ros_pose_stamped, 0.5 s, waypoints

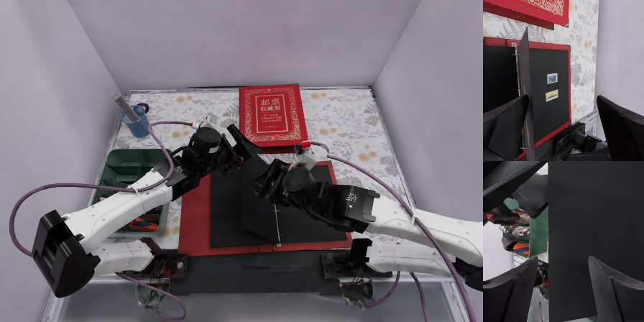R 166 -14 231, 68 53 -50, 4 -71 -70, 56. L 269 17 225, 67 -57 -47, 3 -62 78, 79. Camera -128 21 852, 52 2 -86, 0 -100 -2
right_pose: {position: {x: 0.1663, y: -0.0139, z: 0.2309}, orientation: {x: -0.858, y: 0.122, z: -0.347, w: 0.357}}
right_gripper: {position: 0.0555}
left_pose: {position: {x: 0.2691, y: 0.0168, z: 0.2251}, orientation: {x: 0.842, y: 0.167, z: 0.318, w: 0.403}}
left_gripper: {position: 0.0794}

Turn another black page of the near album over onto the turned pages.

right_pose: {position: {x: 0.1694, y: -0.0617, z: 0.2448}, orientation: {x: -0.854, y: 0.131, z: -0.350, w: 0.361}}
right_gripper: {position: 0.0554}
left_pose: {position: {x: 0.2547, y: 0.0755, z: 0.1515}, orientation: {x: 0.910, y: 0.109, z: 0.241, w: 0.318}}
left_gripper: {position: 0.0803}
